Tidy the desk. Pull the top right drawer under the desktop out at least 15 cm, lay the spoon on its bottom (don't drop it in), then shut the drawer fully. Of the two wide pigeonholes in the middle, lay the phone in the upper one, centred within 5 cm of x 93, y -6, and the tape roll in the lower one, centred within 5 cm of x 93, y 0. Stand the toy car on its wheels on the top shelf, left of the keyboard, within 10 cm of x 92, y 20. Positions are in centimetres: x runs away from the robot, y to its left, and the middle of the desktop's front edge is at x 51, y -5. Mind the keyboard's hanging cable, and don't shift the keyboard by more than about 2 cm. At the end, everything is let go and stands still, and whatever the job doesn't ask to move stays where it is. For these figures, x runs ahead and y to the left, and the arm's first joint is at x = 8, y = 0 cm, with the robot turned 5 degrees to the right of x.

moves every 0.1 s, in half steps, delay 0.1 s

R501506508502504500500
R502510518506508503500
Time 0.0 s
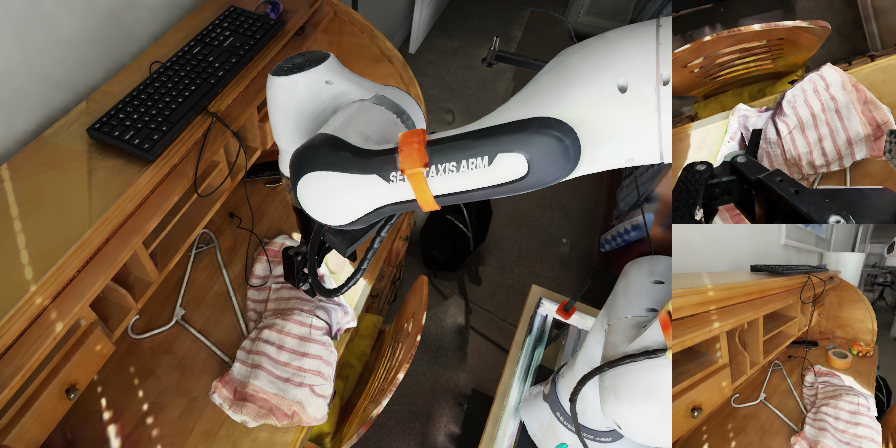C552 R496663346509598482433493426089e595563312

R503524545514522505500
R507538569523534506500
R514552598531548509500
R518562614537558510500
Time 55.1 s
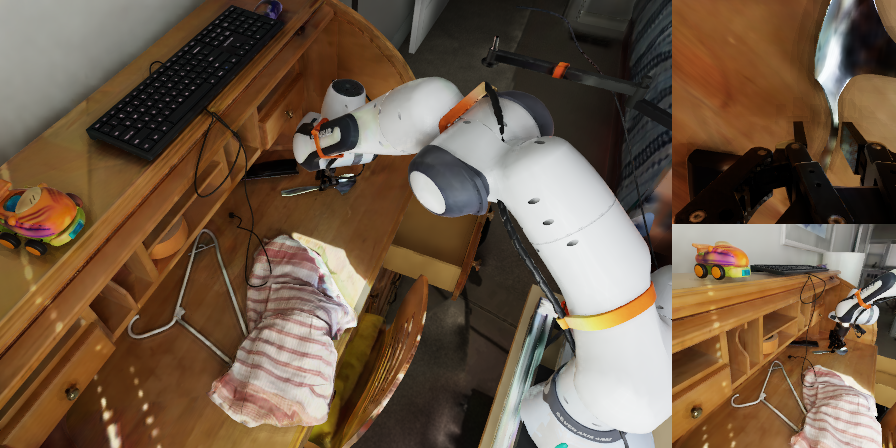C552 R486740469480597512529518406033e548618371

R509510487
R507504491
R505502490
R503500492
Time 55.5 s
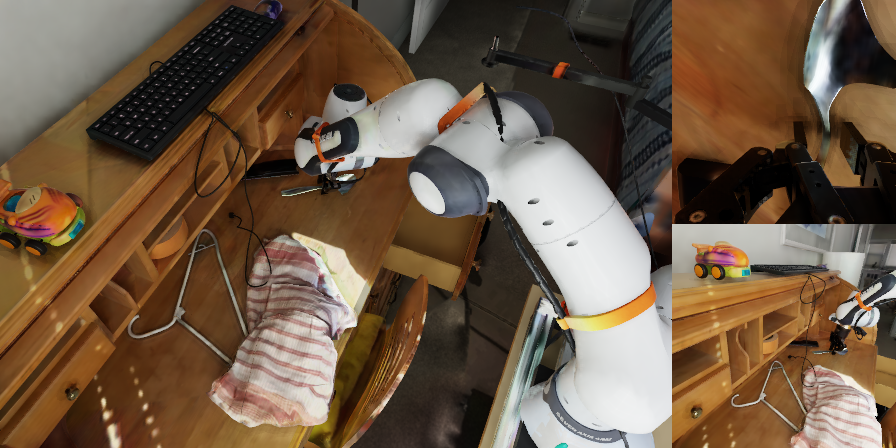C552 R487742468481597512529517406033e548618371

R503500492
R503500492
R503500492
R503500490
R505500490
R505500490500500500467
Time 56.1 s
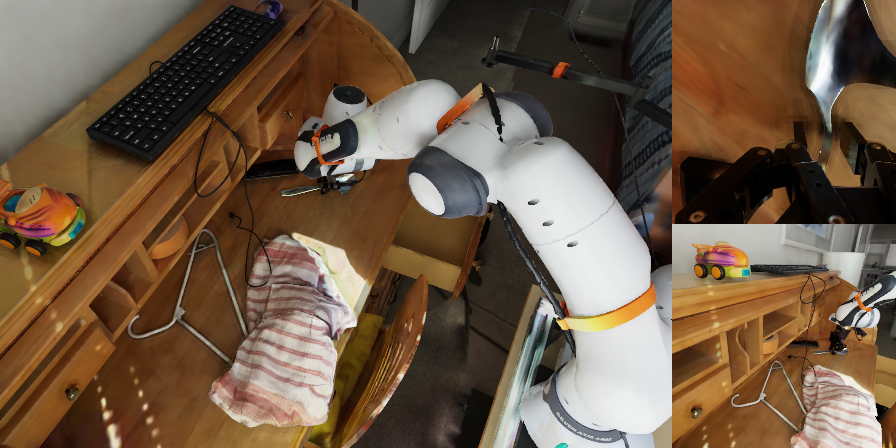C552 R487742469480597515529520406033e547618371

R505500490498500500467
R505500490498500500470
R502498496498500502480
R500498500498500502489
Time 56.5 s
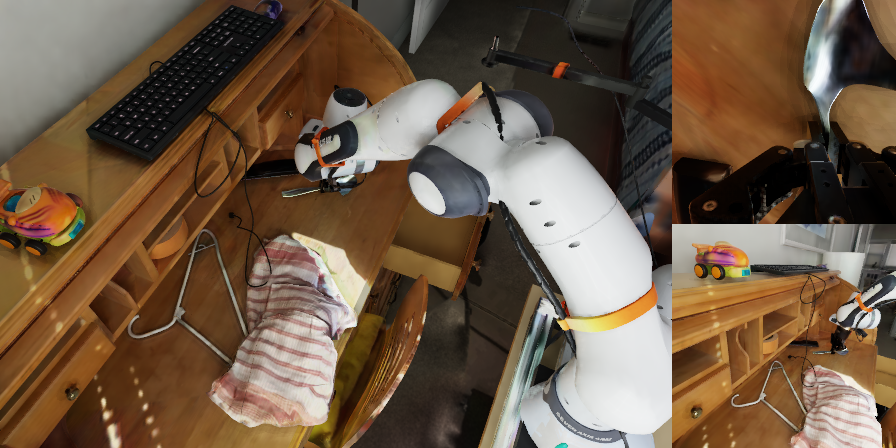C552 R488742467481597514529520406010e547617370

R500496502498500502490
R500496502498500502490
hold
hold
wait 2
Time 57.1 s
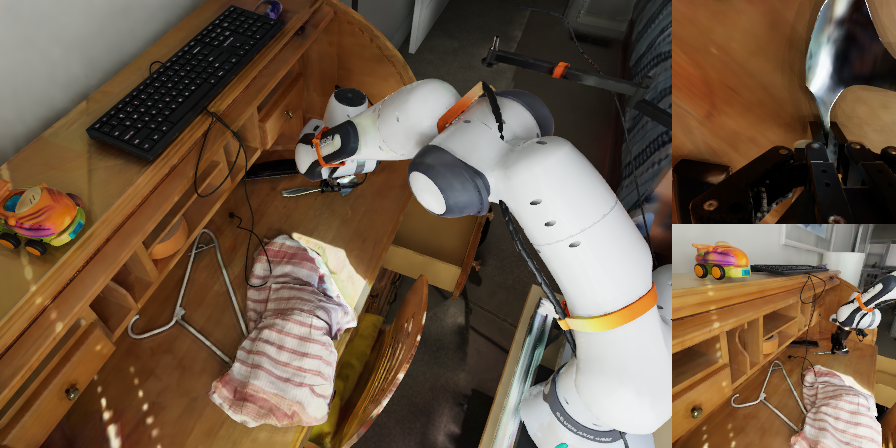C552 R488742467481597514529519406010e547617370

R496498500
R494498499
R494498499
R494498501
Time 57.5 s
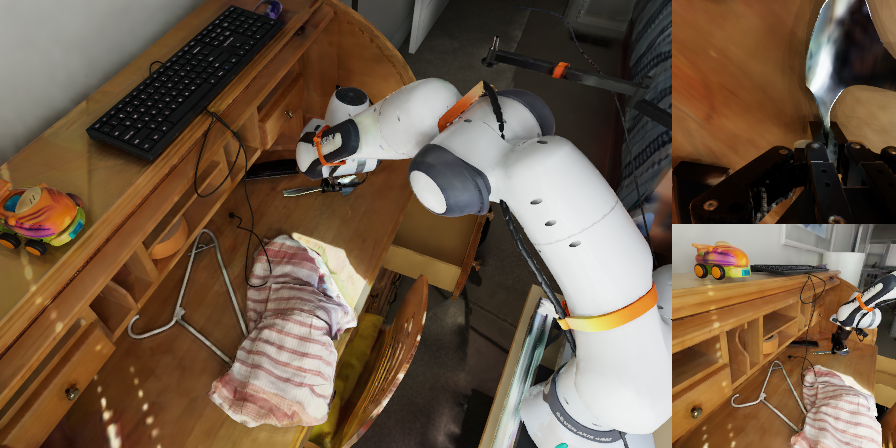C552 R489742467481597514529519406010e548617370

R494498501
R496498502
R496500502
hold
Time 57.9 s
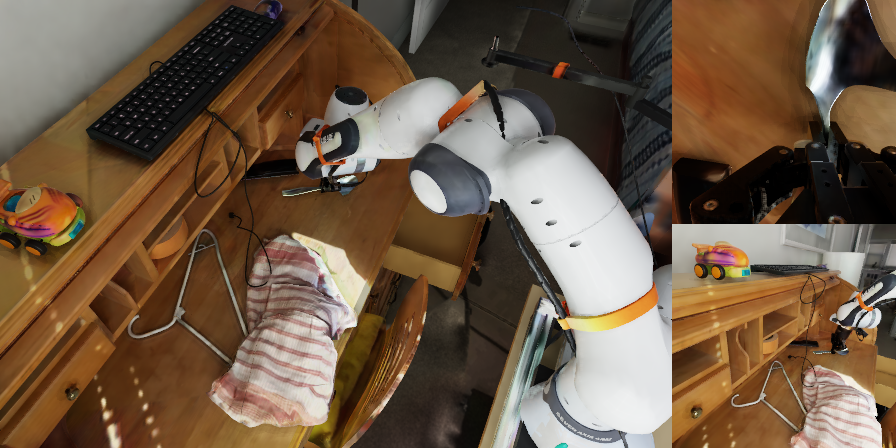C552 R488742467480597513529519406010e548616370

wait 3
R504490500
R506480499
R521454494
R533432487500496498490
R575436474498488496490
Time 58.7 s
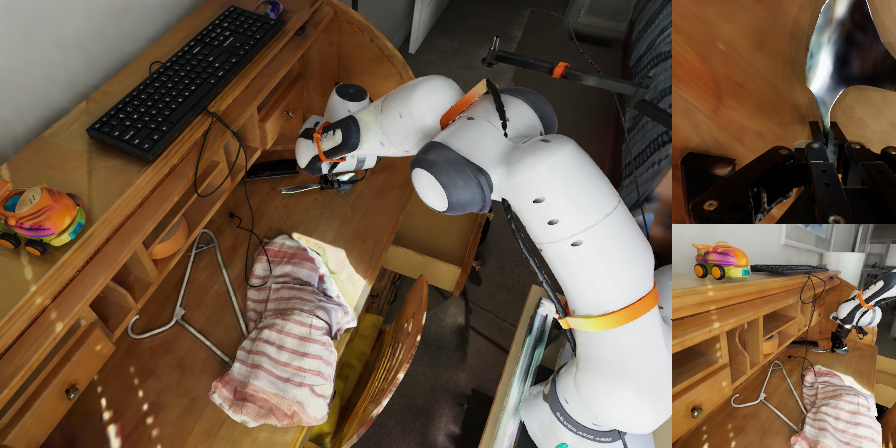C552 R488739468479597514529519406010e549614370

R615448460499482494490
R658470446497474492490
R682486434497470492490
R690492429497466494490
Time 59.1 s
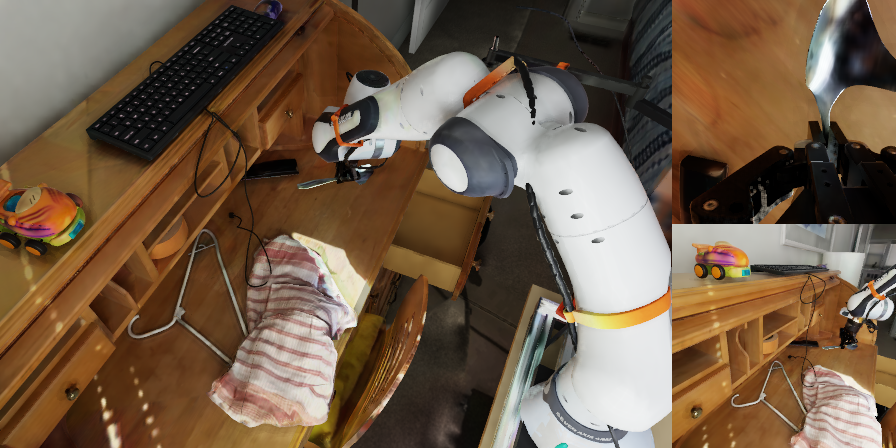C552 R505733465481598510541517410010e557603369

R691492427499466494490
R687490425499464494490
R683488426501464494490
R678492430501464494490
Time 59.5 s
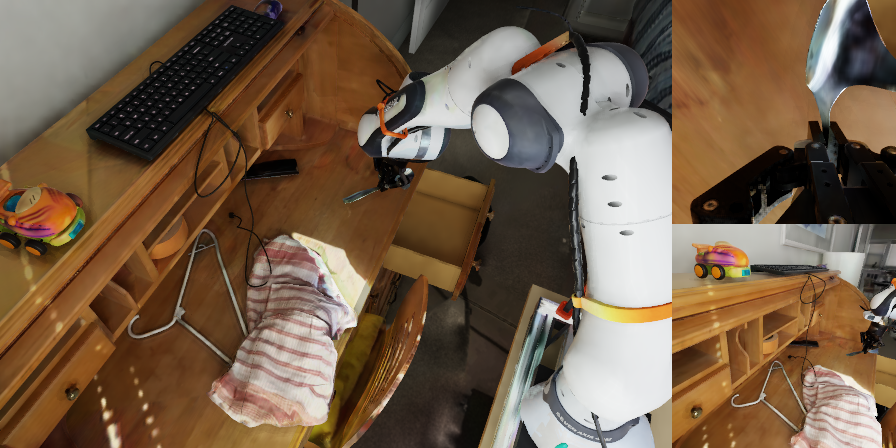C552 R530733459482598504555513418010e567595369

R674494434501466494490
R654518452501472494490
R634540470501478494490e561496516
R601578496499486494490e546534545
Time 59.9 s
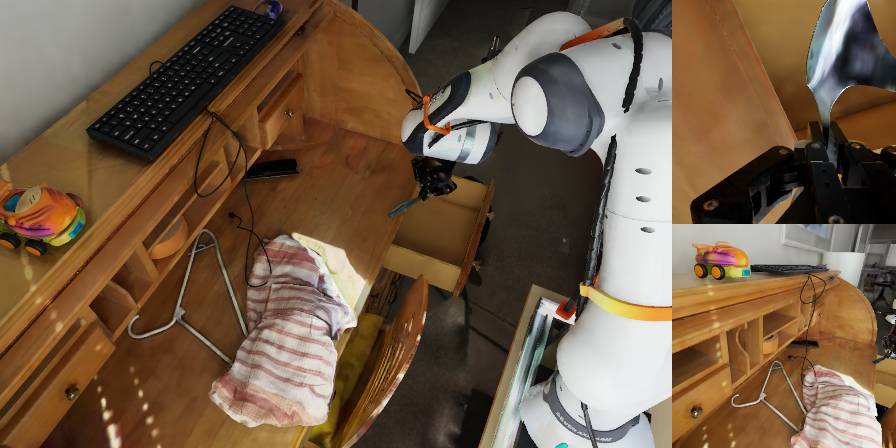C552 R555734452484599499568511428010e578589369

R579608516499492494490
R554642526499496494490
R535668534498496496490
R517670530
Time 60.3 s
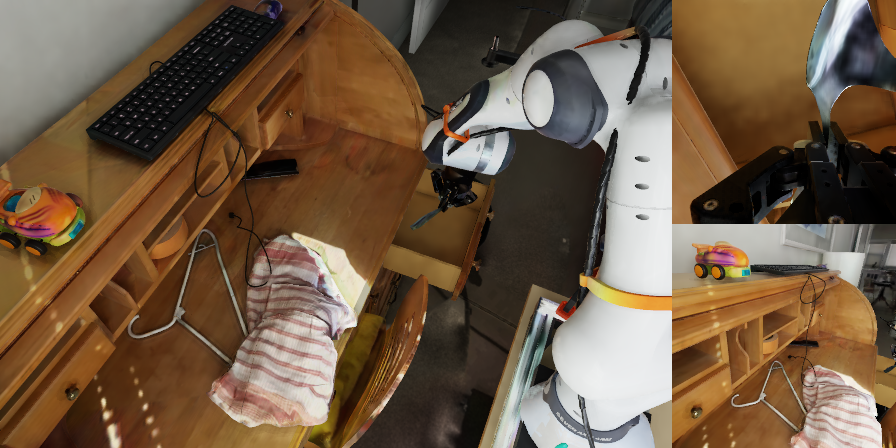C552 R567746451485599496571508430010e584595376

R505664527500498498490
R500638522e516616562
R498614522e519600548
R500590520
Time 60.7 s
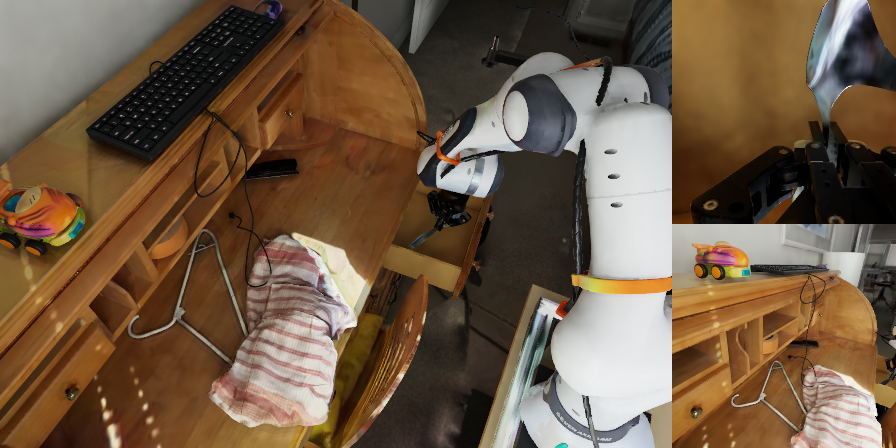C552 R568768452485599493573506432010e585611386

R504574519502504498490
R504562517
R503554514
R503542512
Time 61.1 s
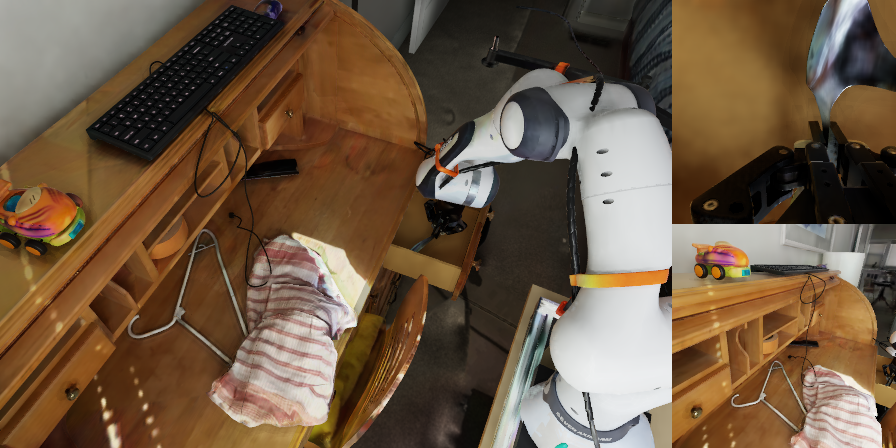C552 R568777453484598493573507432010e587619389

R503536510
R505526509e511524509
R505520507e511518507
R508516505
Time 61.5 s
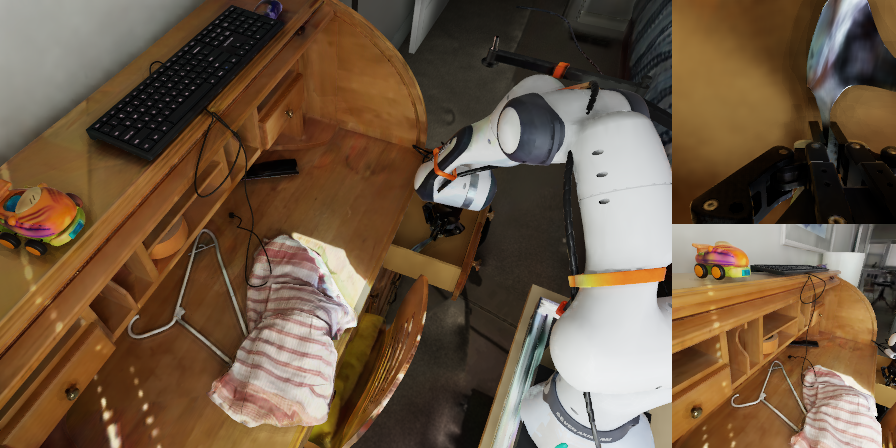C552 R567780454484598492573507432010e587622390

R508516505
R508516505
R506516505
R504514502502502498520
